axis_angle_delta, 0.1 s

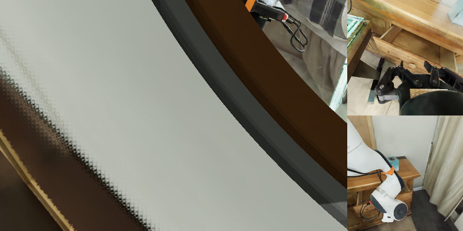R 350 -19 -47, 10 73 -68, 98 3 18, 72. Camera 92 817 752, 30 -58 -76, -89 -45 0

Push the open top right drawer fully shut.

position: 0.8 -1.0 -4.6; rotation: 0.53 0.22 -0.82 12.3; gripper: 7.2
